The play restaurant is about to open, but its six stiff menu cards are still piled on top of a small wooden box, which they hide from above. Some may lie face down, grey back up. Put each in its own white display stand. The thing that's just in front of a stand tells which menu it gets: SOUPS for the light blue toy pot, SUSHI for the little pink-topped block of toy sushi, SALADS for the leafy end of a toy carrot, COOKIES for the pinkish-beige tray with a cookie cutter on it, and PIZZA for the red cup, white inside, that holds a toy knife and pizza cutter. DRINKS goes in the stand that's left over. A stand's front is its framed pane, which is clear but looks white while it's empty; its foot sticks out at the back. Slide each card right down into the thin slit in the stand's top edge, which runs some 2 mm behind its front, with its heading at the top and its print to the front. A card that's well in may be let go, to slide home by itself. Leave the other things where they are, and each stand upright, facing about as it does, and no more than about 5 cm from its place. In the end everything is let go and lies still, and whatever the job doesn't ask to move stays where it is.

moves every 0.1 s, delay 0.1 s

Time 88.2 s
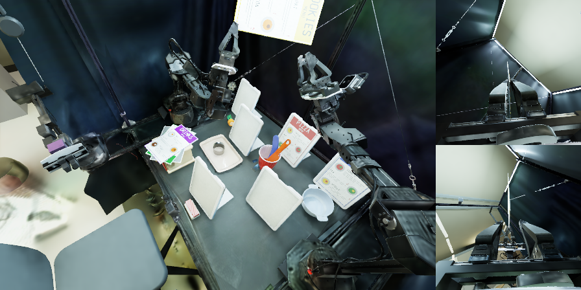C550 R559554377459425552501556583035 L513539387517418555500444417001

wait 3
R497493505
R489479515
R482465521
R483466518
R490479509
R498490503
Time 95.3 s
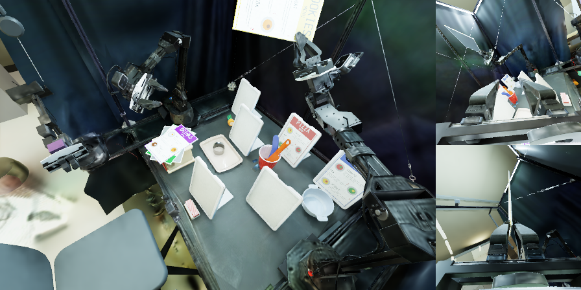C550 R553544384459425552501557582002 L455597389582474450466548419045

L498501499
L499501499
L493508496504502498500
L475526489514508494500
L451551484528515487500
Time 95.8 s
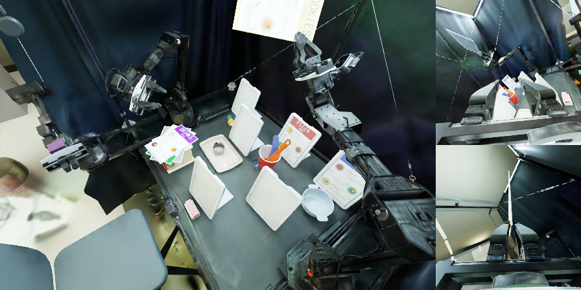C550 R553544384459425552501557582002 L453599387581473448466552421045

L433575487539521480500
L427591499544524473500
L434594513544523469500
L449587523538520467500
L468570526529516471500
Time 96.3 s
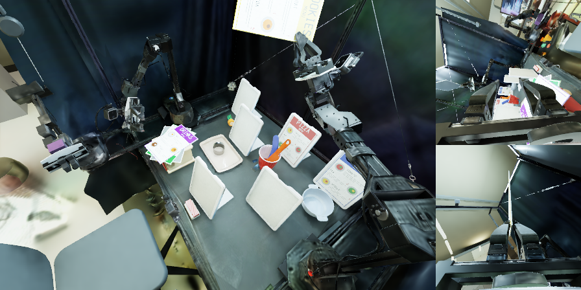C550 R553544384459425552501557582002 L421638387547492412484597483045

L484546520519510480500
L496522511509504491500
L502508504503500497500
L503502502
L504501501
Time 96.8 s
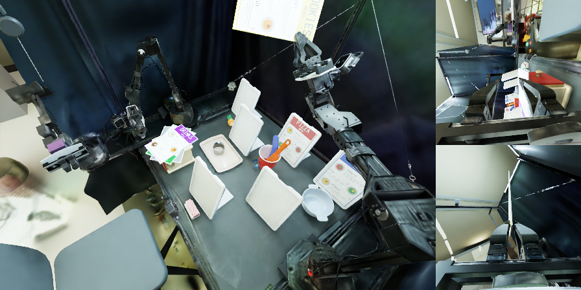C550 R553544384459425552501557582002 L416649392537499407500600499046

L503500501
L503500501
L502500501
hold
hold
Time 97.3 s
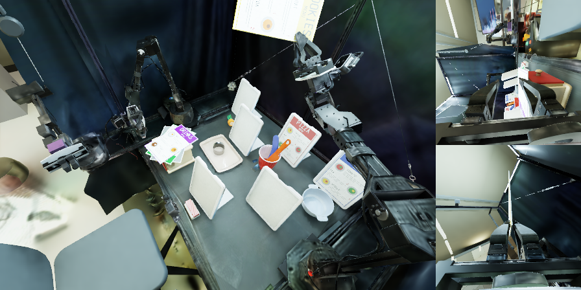C550 R553544384459425552501557582002 L417650392538499407500600500046

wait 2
R499501500
R496501500500499498500
R492503500500498495500
R487505502500497492500
R484508504499496489500
R481512506498496486500
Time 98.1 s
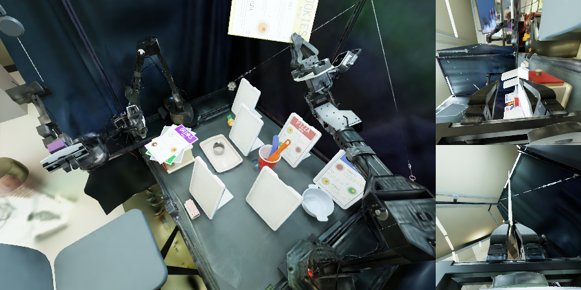C550 R549544383452428550502556583002 L417650392538499408500600499046

R480517509497497483500
R480522511496497481500
R480525512496497480500
R481529514495497478500
R484533515494498477500
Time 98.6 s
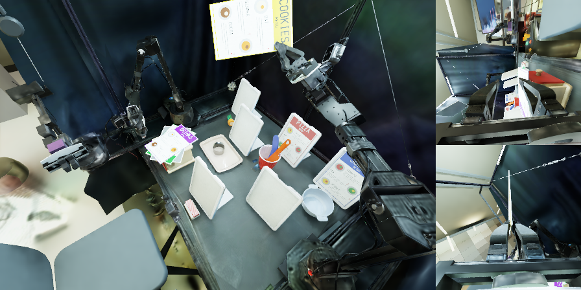C550 R539551386431446549512558581002 L417649392538499408500600499046

R488536517494500476500
R493539518493502475500
R497540519493503475500
R503541520493504475500
R508541522493505475500
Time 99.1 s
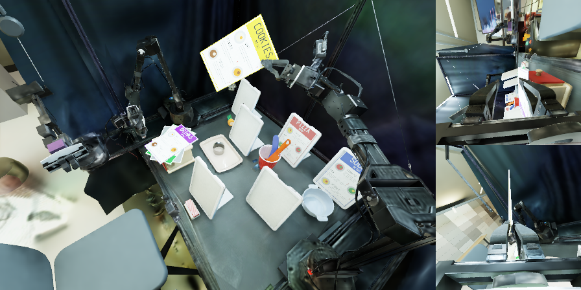C550 R534567391417480552533557575002 L417649392538499408500600499046

R514541524493507476500
R519539524494508477500
R524536523494509477500
R527533523495510478500
R529529522496510480500
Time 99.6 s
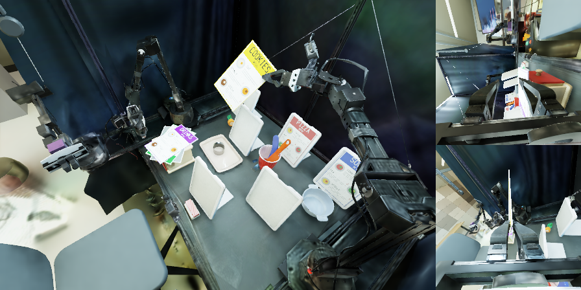C550 R541584399421516559559548565002 L417649392538499408500600499046

R530525521496510482500
R530522519497510484500
R529518517498510486500
R527514515499509488500
R523511513499507490500
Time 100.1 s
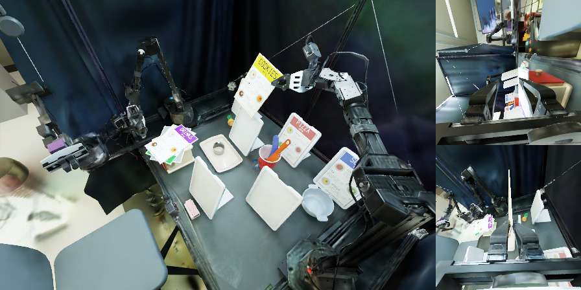C550 R553594406437538568578533554002 L417649392538499408500600499046

R518507510499506493500
R512504507500504496500
R507501505
R504501504
R503500504
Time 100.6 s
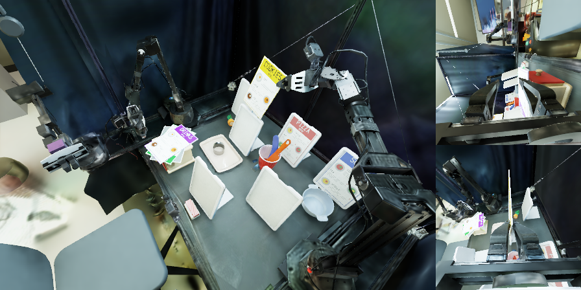C550 R558596408444544570583526550002 L417649392538499408500600499046

R502500504
R502500504
R502500503
hold
hold
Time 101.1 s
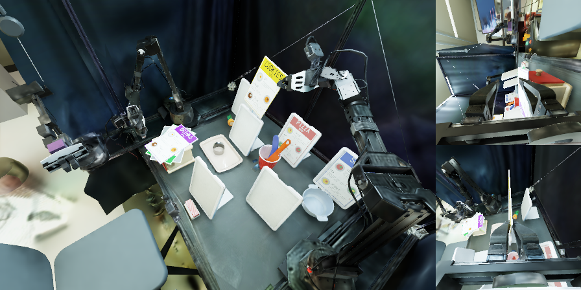C550 R558596409445544571583526549002 L417649392538499408500600499046

hold
hold
hold
R500500499 L500506500500500500482
R500501499499500501500 L500512500500500500482
R500503499 L500517499500500500490
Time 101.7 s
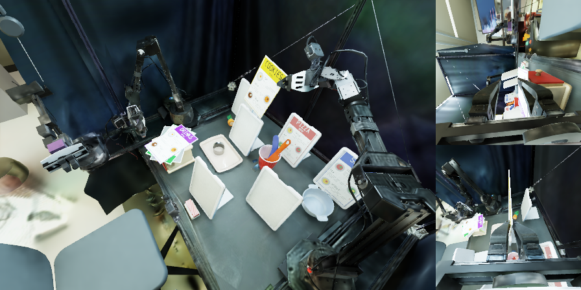C550 R559596409445543571583526549002 L417651392538499408500600499029

R500502499 L501513499
R500503499 L501513500
R499505499 L501514500
R499505499 L502516499
R499506498 L502513499
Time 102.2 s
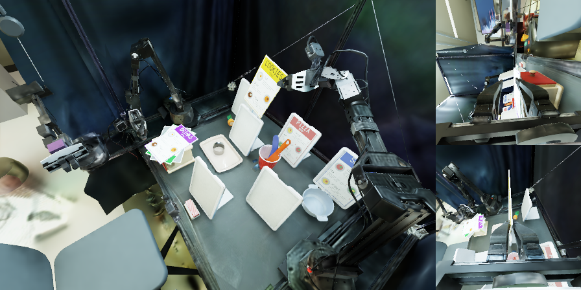C550 R559596409445543571583527549002 L417656392538499407500600499029

R499506498 L502512498
R499506498 L503512497
R499506498 L503512497
R499506498 L502510497
R498504498 L502508495
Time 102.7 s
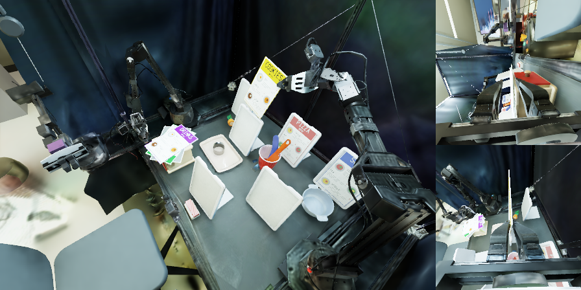C550 R559597409445543571583527548002 L417661392537499407501600499029

R498502498 L503506494
R498502498 L504505493
R499502498 L503504494
R498502498 L503503494
R497502497 L503502494
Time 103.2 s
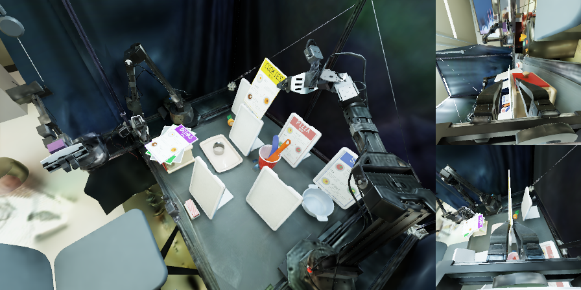C550 R559598410445544571583528548002 L418662389537499407501600499029

R498501497 L503502494
R498501497 L503502495
R498500497 L503501495
R498500497 L503502495
R498499497 L503502496
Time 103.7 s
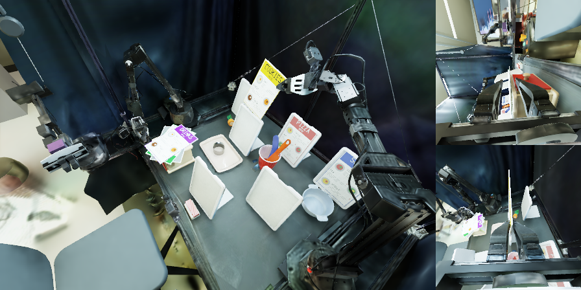C550 R559599409445544571583528548002 L419663387537499407501600499029

R498500498 L504502496
R498500498 L504501495
R498502499 L504501495
R498503499 L504501495
R497502499 L504501495
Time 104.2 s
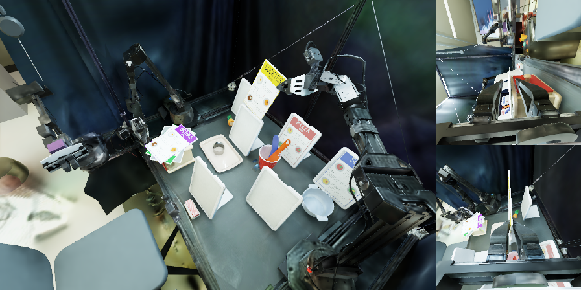C550 R559599409445544571583527548002 L419663385537499407500600499029

R497501500 L503502497
R497501500 L503502498
R497501500 L502501499
R497501500 L502501499
R497501500 L502502500
R498501500 L502502500
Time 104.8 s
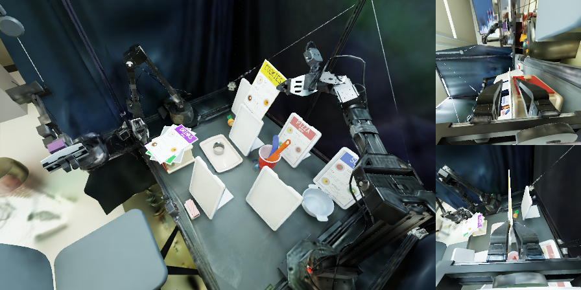C550 R559600409445544571583527548002 L420663385537499407500600499029

L502501500
hold
hold
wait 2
R498503503498499498500 L500500500500500500471
R494505505496498496500 L500500500500500500471
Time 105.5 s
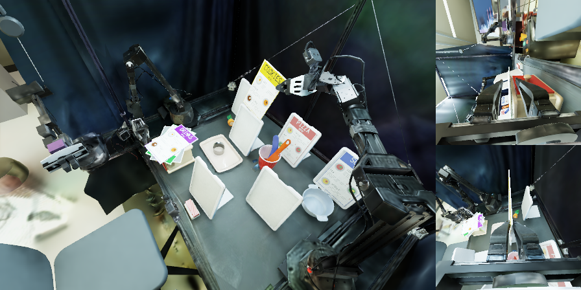C550 R558600409445544571583527548002 L420663385538499408500600499022

R492505507494497496500 L500500500500500500485
R492504509493497496500
R494506508494498496500
R494508506495498497500
R495510503497499498500
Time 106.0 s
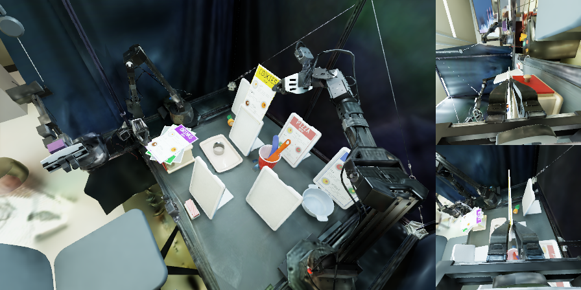C550 R555603411445554564583527549002 L420663385538499408500600499001

R495512501
R496514500
R495516498
R497514498
R497512497
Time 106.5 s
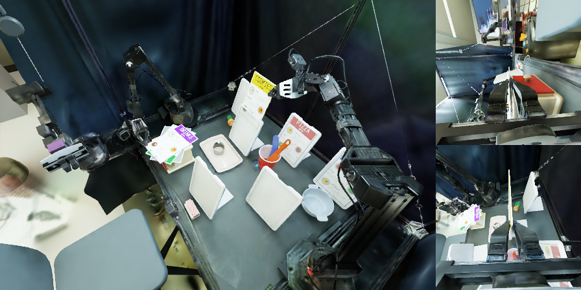C550 R553611411445556562583527549002 L420663385538499408500600499001

R497511496
R498511496
R497511496
R497512496
R497512497
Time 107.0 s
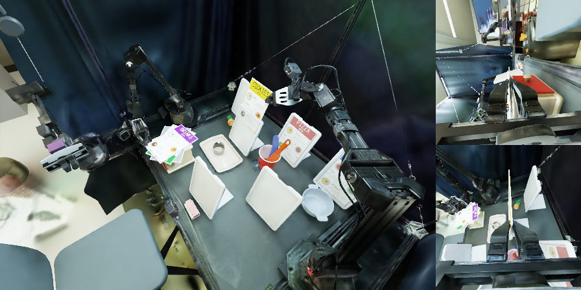C550 R551617410445556562583527549002 L420663385538499408500600499001

R498512497
R498512497
R497513496
R497515496
R497515497
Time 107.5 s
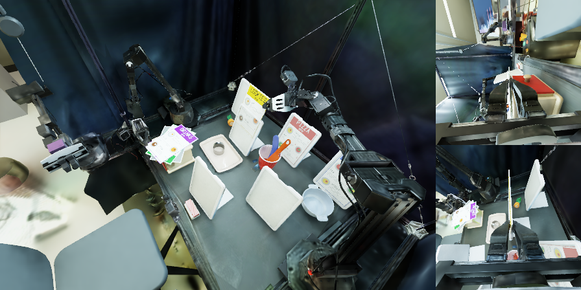C550 R549624409445556562583527549002 L420663385538499408500600499001

R497514497
R498514497
R499510497
R498509497
R499509498
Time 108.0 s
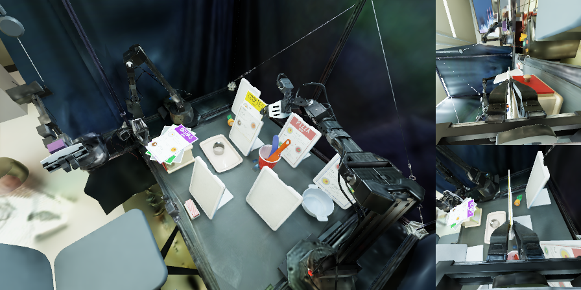C550 R548630408445556562583527549002 L420663385538499408500600499001

R499506498501500500536
R500503499500500501536
R500500499500501501525
R500500499500501500506
hold
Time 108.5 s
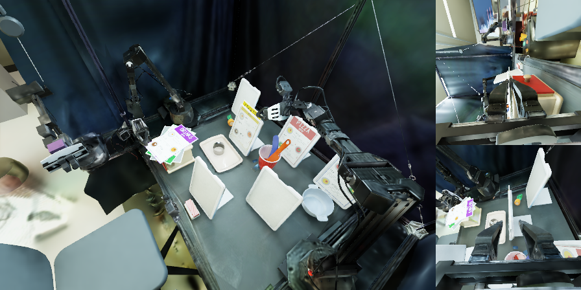C550 R547633408445555563583526549035 L420663385538499408500600499001

hold
R500498499
R501498499
R501498499
R503493499 L500498500
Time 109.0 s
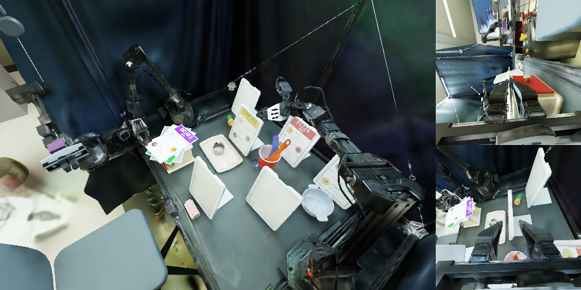C550 R547633408446555563583526549035 L420663385538499408500600499001

R505489498 L500496500
R507485498 L500494500
R508484500 L500494500
R514473501 L500483500
R520462500 L500474500
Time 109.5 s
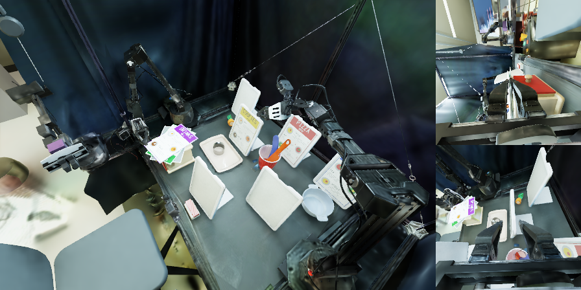C550 R547630406445557561583527549035 L420661384538499408500600500001

R522455500 L501466500
R522456501 L502464500
R515471502 L501475500
R510483502 L501488500
R506491503 L501496500
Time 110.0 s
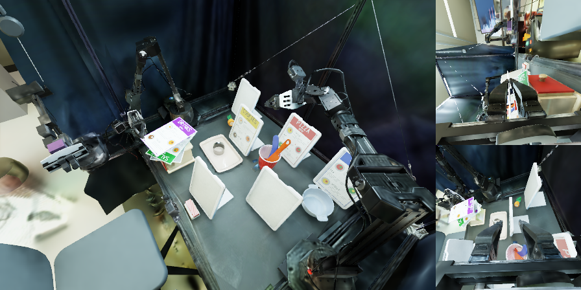C550 R553616405445556562583527549035 L420650384538500408500600500001

R505493503 L501497500
R505494503 L501497500
R505494503 L501497500
R505495503 L500498500
R504497502
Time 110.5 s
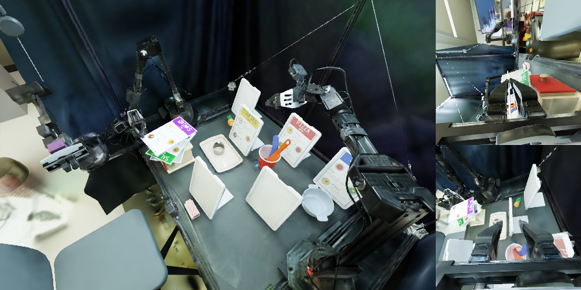C550 R554615405445556562583526549035 L420649384538500408500600500001

R501498501
hold
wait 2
L500497499
L502487494500499503499
L505472487500498506499
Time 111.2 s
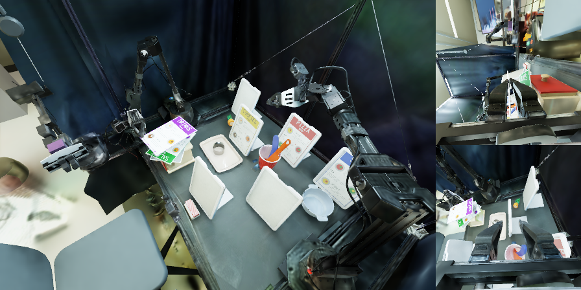C550 R555614406446556563583526549035 L420648384538499408500600500001

L510456481498496509499
L516440478495496511499
L524426479493495511499
L534415484491495510499
L542410492488495508499
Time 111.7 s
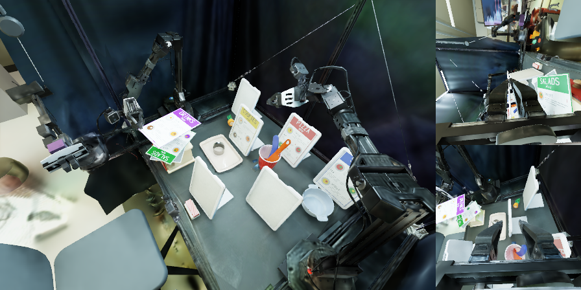C550 R555614406446555563583526549035 L429625377544500410490599495001

L547411501487494507499
L546419508487494505499
L539434511489495503499
L525456508492497502499
L509477503496499501499
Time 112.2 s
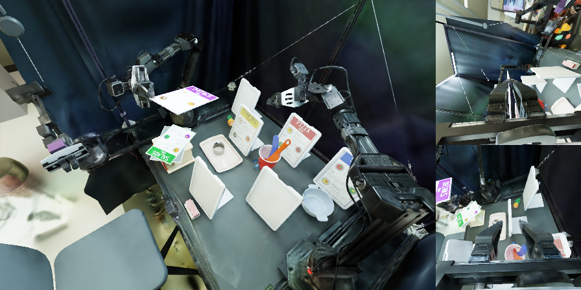C550 R555614406446555563583526549035 L449592380553489416485596478001

L499490498
L496494496
L495495496
L495495496
L495496496
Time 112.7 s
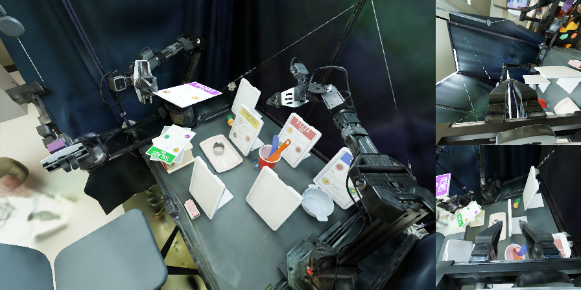C550 R555614406446555563583526549035 L452588381554488417485596476001

L496497496
L497498498
L498499499
hold
hold
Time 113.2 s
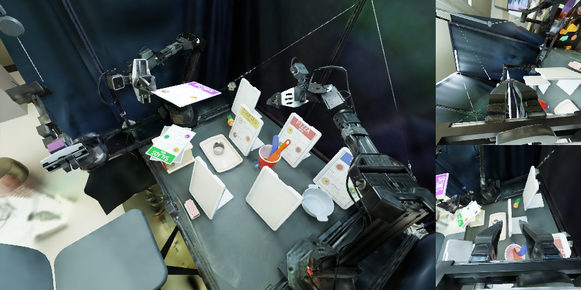C550 R555614406446555563583526549035 L451587380553487416484596475001

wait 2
R497501500498500503500
R487501499495499508500
R474503498490498516500
R460503497484497524500
R447502494479495531500
R438497490475492535500
